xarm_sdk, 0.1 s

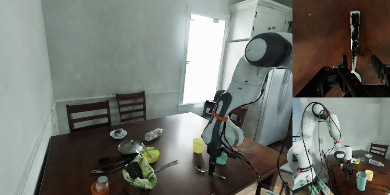R 324 -255 26, 0 0 -100, -20 98 0, 44. Camera 190 546 622, 59 -77 -24, -79 -61 3
arm.set_servo_cartesian([324.0, -255.3, 25.6, 179.9, -0.2, -168.3])
arm.set_gripper_position(425)

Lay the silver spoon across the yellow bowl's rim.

arm.set_servo_cartesian([330.4, -260.4, 17.6, 180.1, 0.1, -168.1])
arm.set_gripper_position(381)
